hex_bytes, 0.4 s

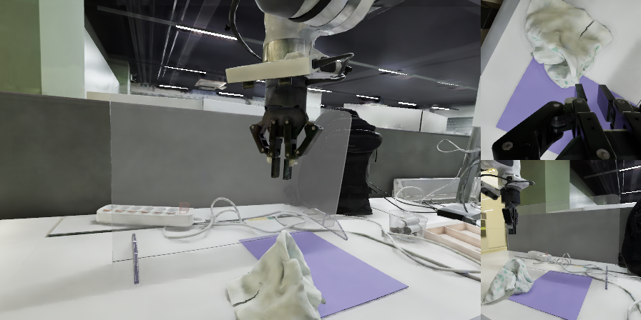R 80 62 432, 2 100 0, -82 2 58, 21. Camera 310, 1 10 99, 100 -6 0

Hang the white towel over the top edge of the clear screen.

8107BE98B7F28066DE3E2
